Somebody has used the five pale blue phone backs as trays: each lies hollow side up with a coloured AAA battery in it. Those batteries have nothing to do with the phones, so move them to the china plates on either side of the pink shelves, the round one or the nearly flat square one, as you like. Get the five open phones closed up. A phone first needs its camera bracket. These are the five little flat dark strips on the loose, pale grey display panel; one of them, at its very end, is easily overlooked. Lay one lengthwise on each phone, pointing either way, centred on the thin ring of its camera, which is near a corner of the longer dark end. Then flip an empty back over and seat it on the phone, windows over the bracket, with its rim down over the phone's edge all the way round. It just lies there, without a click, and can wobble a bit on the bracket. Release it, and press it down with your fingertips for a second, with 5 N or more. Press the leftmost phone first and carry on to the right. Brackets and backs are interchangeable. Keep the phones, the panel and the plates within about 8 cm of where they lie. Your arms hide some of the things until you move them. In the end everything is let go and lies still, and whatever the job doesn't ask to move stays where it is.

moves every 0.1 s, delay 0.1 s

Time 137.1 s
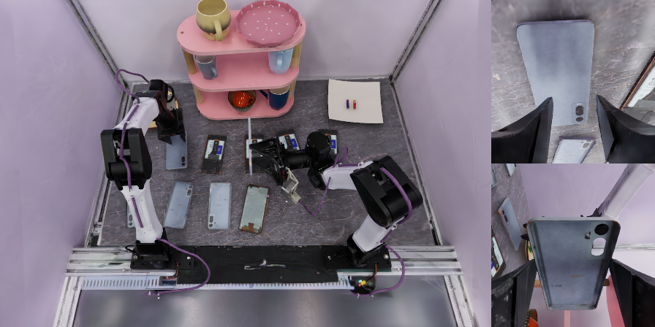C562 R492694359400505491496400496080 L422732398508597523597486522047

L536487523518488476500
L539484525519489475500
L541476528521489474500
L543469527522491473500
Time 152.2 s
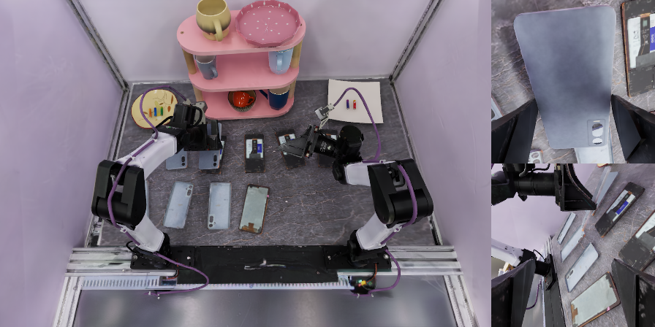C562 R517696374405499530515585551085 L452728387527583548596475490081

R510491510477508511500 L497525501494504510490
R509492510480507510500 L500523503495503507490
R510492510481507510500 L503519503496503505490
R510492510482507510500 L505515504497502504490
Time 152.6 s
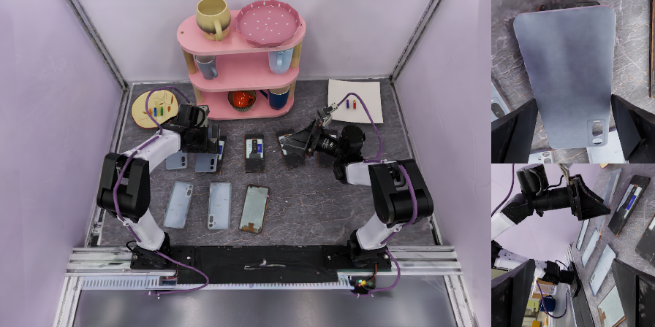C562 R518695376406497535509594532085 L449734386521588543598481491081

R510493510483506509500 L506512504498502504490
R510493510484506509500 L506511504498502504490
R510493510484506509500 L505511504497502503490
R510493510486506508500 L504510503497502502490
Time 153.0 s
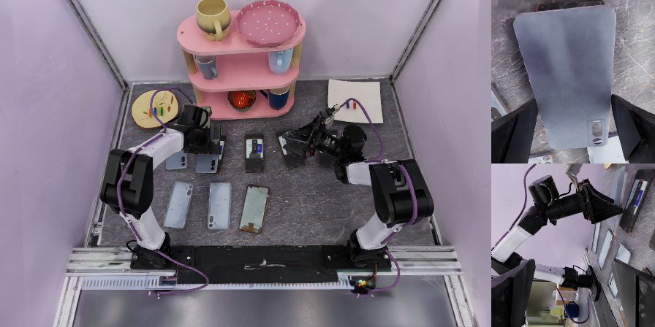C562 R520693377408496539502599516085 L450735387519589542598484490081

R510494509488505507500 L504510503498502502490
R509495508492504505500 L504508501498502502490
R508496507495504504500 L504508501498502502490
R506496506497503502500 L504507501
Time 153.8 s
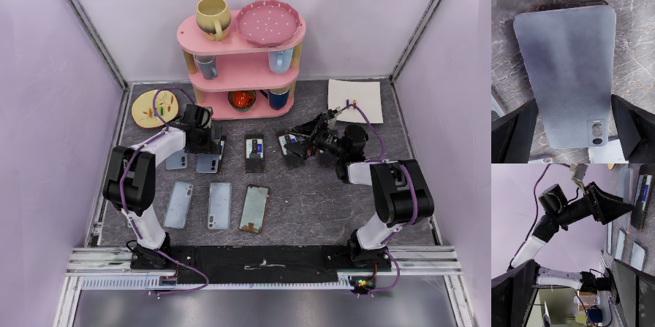C562 R522692379410495543497600504085 L450737388517590540598485490081

R503497503 L502504500
R501497501 L500501500
R500497500
R500497500
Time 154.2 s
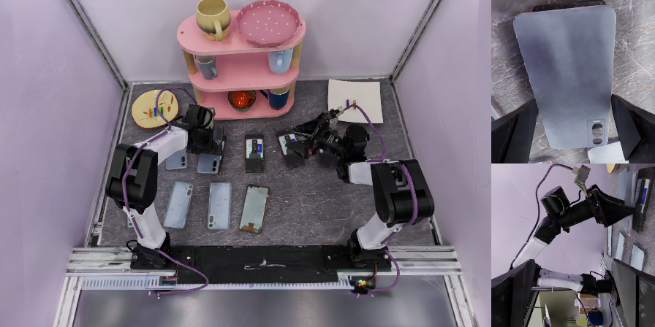C562 R522692380411495544497600504085 L451738388517591539598486489081

R500497500
R500497500
R500497500
R500497500
R500497500
R500497500
R500498500
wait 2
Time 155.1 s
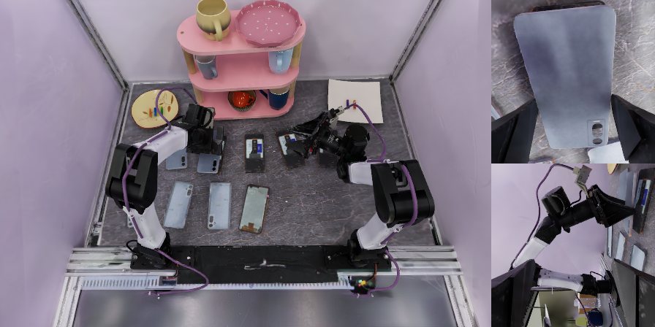C562 R522692380411495544497600504085 L451738388517590539598486489081

hold
L501504499500500501490
L501507499500500502490
L501508500500500503490
L502509500499500503490
L503508501499500503490
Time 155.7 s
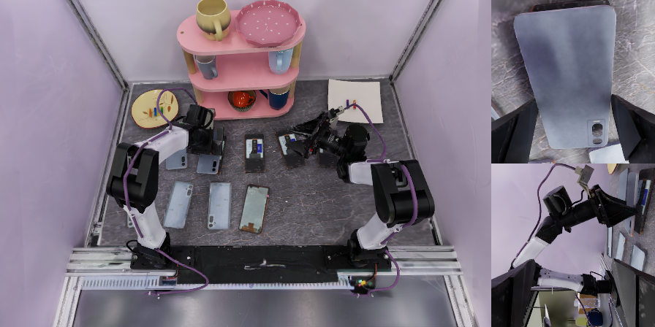C562 R522692380411495544497600504085 L451740387515591538599488489081

L503506503499499503490
L503504504499499503490
L503502502
L502501500
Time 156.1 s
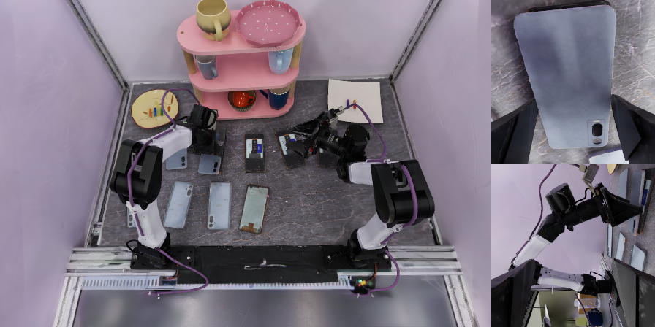C562 R522692380411495544497600504085 L452741389513592537599490489081

L501501498
hold
hold
hold
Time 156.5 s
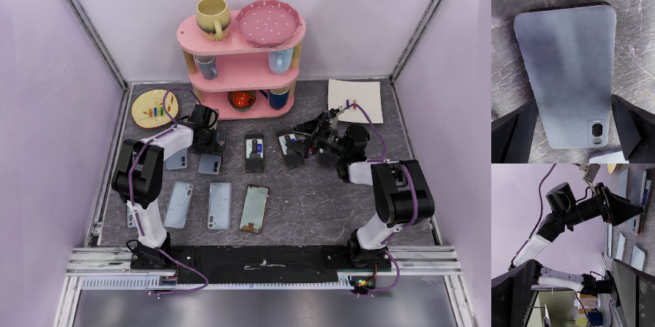C562 R522692380411495544497600505085 L451741388513592536599491489081

hold
hold
hold
hold
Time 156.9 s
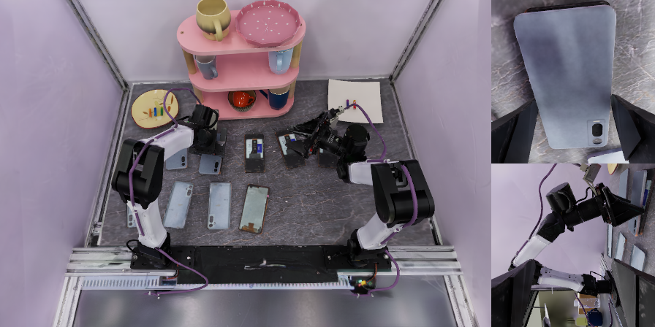C562 R522692380411495544497600505085 L452741388512592536599491489081

L501501501
L503502502499500501490
L504502503
L505502504
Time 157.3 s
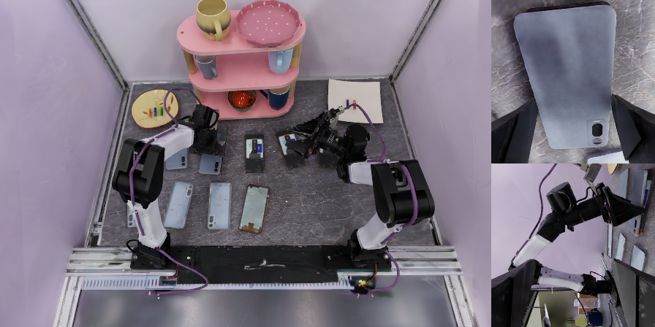C562 R522692380411495544497600505085 L452742389512593536599491490081

L503502502499499502490
L501501501
L501502501499499503490
L501502500498500504490
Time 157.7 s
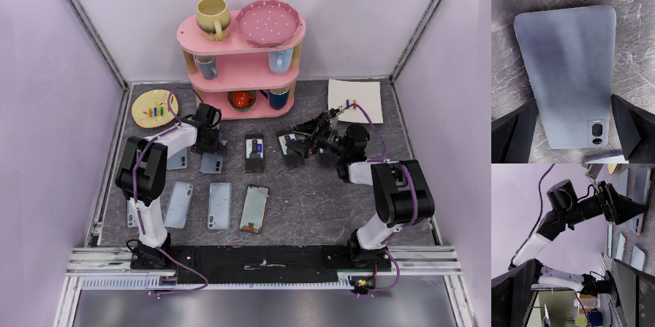C562 R522692380411495544497600505085 L453742389509593535599494490081

L501503500498500505490
L501503500497500505490
L501503500498500505490
L500503500498500504490
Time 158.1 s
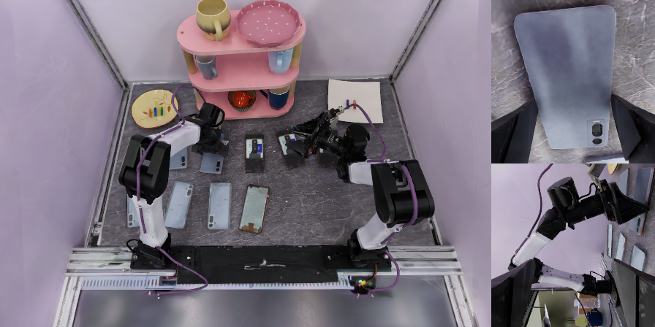C562 R522692380411495544497600505085 L453743389504594533600499490081

L500502499498500504490
L500502499499499503490
hold
hold
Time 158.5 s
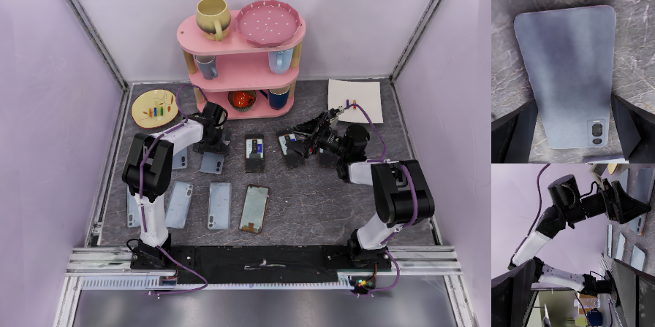C562 R522692380411495544497600505085 L453743389501595532599502490081

hold
hold
hold
hold
hold
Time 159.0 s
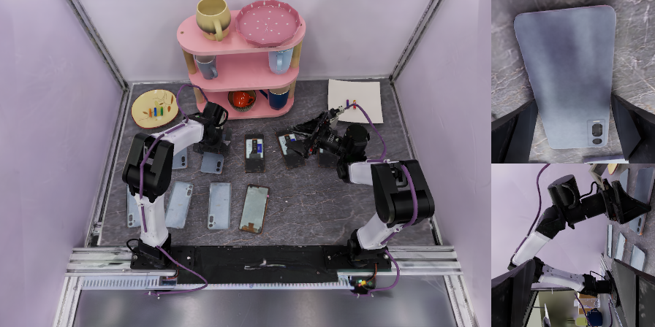C562 R522692380411495544497600505085 L453743389501595532600502491081

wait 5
L501501499500500500514
L502500499500500499506
L503489499500500499505
L503478499
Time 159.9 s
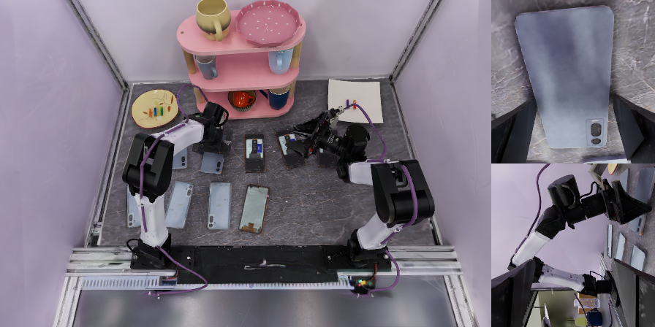C562 R522692380411495544497600505085 L454743389501595532600502492085

L499472502496501499500
L496467507493501498500
L496471507494501498500
L495483499494501499500
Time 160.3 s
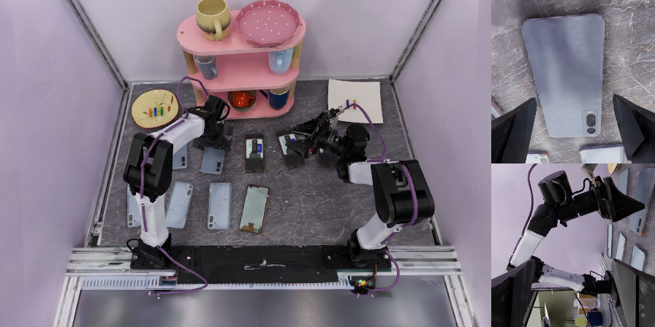C562 R522692380411495544497600505085 L455735393501595531600501492085

L492498490493501499462
L493503491495502499462
L495507496497502498473
L495511497
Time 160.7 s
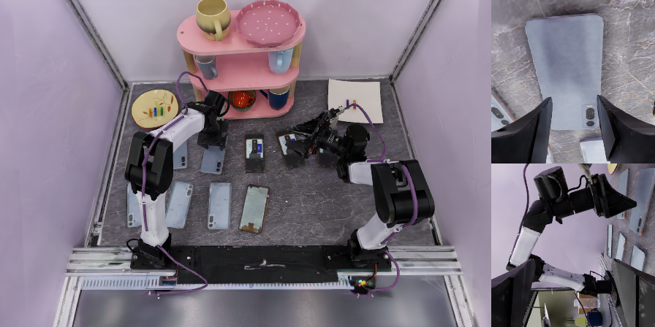C562 R522692380411495544497600505085 L454735391500596527600502492048

L495514498
L496515499
L497511501
L497508503501502497500
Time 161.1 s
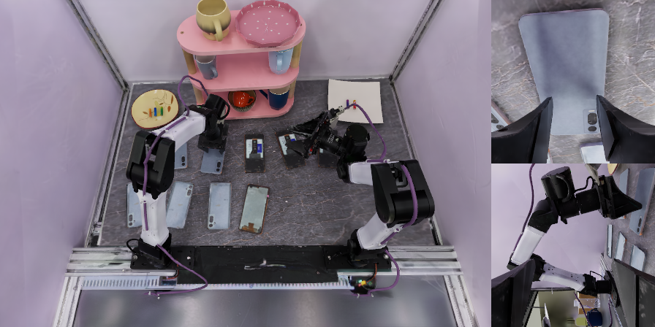C562 R522692380411495544497600505085 L454740390499597524600503492048

L497506503501502497500
L497506503501502497500
L497507502
L496510500
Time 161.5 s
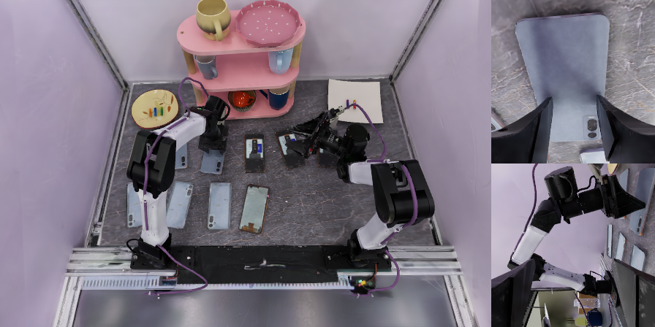C562 R522692380411495544497600505085 L455741390501597526600502492048

L493517492496502500500
L490522486493501502500
L488527481490501503500
L488527480490501503500
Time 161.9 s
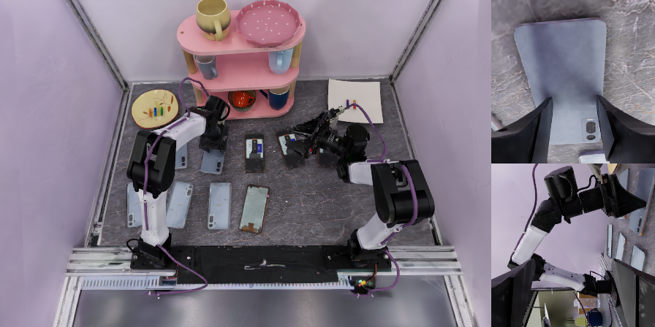C562 R522692380411495544497600505085 L455741391502596527600501492048

L487530476488502503500
L485532474487502504500
L485534471486501504500
L484536469485502505500
L483538467484502505500
L483539466483502505500
L482540465482501505500
L482541465482501505500
L482540465482501505500
L482540466483502505500
L482540465483502506500
L482540466483502506500
L482540465483502506500
L483540465483502505500
L483540465483502505500
L483540465483502505500
L483540465483502506500
L482540465483502506500
L482540465483502506500
L483540465483502505500
L483540465483502505500
L483540465483502505500
L482540465483502506500
L482540465483502506500
L483540465483502505500
L483540465482502505500
L486530474487502504500
L489520483491502502500
L492502491495501501500
L495484499499501499500
L498466491498500499500
L501448484497499499500
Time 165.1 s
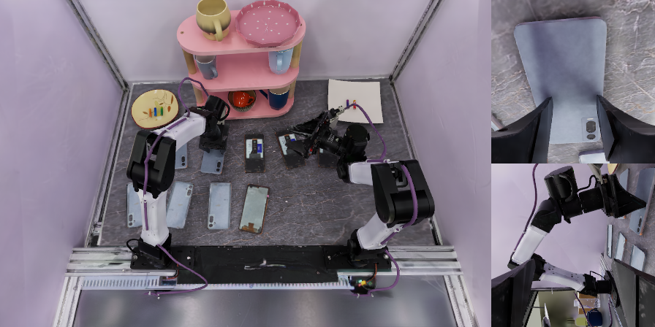C562 R522692380411495544497600505085 L454740390501597524600501492048

L508449473498498498500
L512454464500497497500
L516463455500497497500
L514477449499497497500
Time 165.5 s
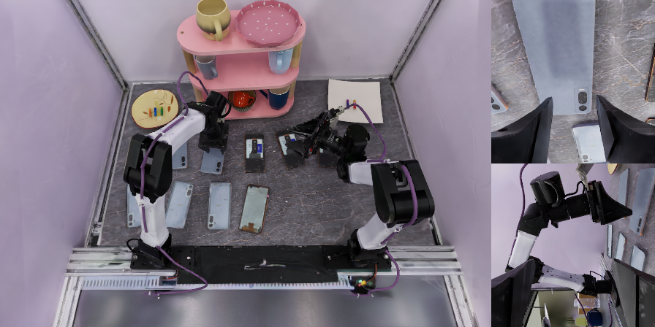C562 R522692380411495544497600505085 L458730382502597523600500494048

L510486449498496498500
L506491451498495499500
L505492453500495498500
L504493455501495498500
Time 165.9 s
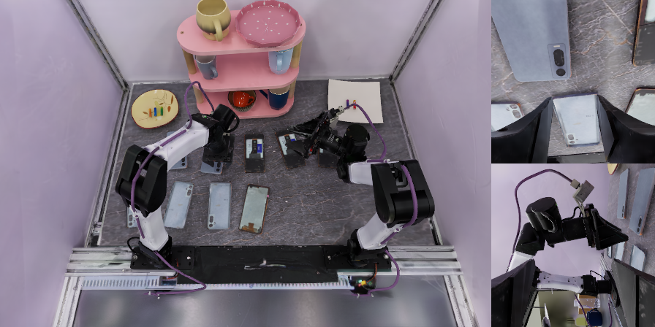C562 R522692380411495544497600505085 L462730366501598518600500496048

L503496455501495498500
L503494473502496497500
L501500480503496497538
L498504486503496497538
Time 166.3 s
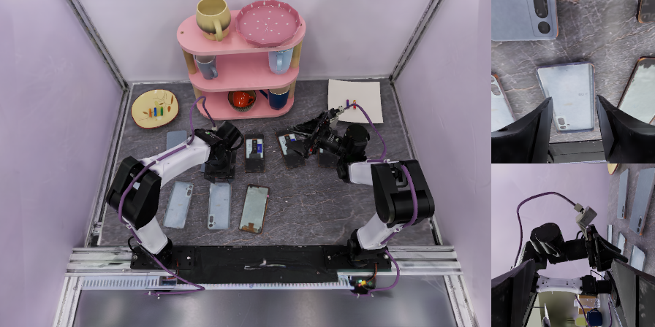C562 R522692380411495544497600505085 L464731354500599516600500498058

L496508484503496498527
L498502490503497497500
L500500496504498496500
L500500500504499496500
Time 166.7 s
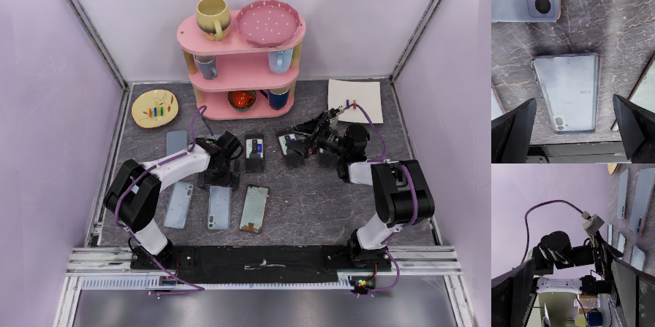C562 R522692380411495544497600505085 L462735349498599515600501502085

L498502500504499497500
L498502499503499497500
L498501500503500497500
L498501500503500497500
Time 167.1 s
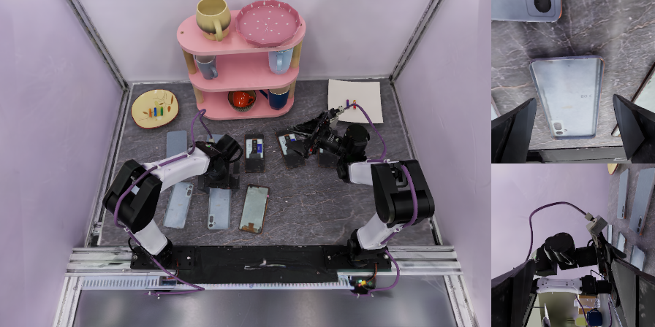C562 R522692380411495544497600505085 L462738348499599515600501503085

L499500500503500497500
L499499500503500498500
L499498501503500498500
L499498501503500498500
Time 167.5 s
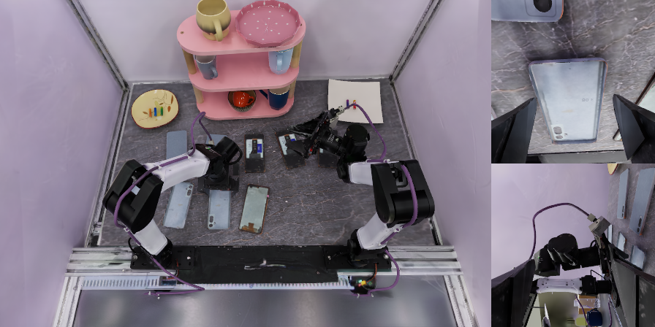C562 R522692380411495544497600505085 L462740348499599516600500504085

L498498500502501498500
L498497500
L498496500
L498495500
